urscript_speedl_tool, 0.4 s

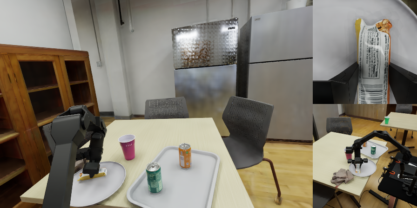R -344 455 612, -30 95 -8, -23 1 97, 30. Camera 479, -2 24 97, 100 10 0

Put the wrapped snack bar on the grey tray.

speedl(in_tool([0.007, -0.005, -0.075, -0.02, 0.00, 0.07]), a=5)
rq_move(201)
